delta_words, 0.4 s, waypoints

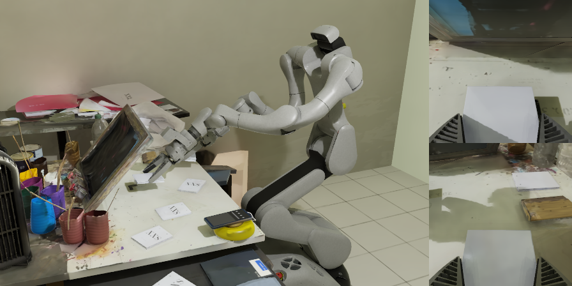R -139 747 1900, -78 62 -5, -7 0 100, 84. L -268 747 1664, -72 63 -29, -37 0 93, 84. Base. Camera 812, 0 34 94, 100 0 0

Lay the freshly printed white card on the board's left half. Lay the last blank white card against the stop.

R left 90 down 7 near 104 ccw 12 tipright 1 close 4 L right 115 down 3 near 66 ccw 1 tipright 1 close 4 B500500500
